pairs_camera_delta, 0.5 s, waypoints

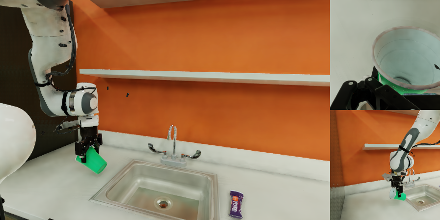R -349 226 754, -2 99 16, 28 -14 95, 80. Camera 560, 4 -99 -16

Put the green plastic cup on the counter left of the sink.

position x=-20 y=+42 z=+26 rotation rx=-6.1 ry=+2.8 rz=-19.7 grip=+1
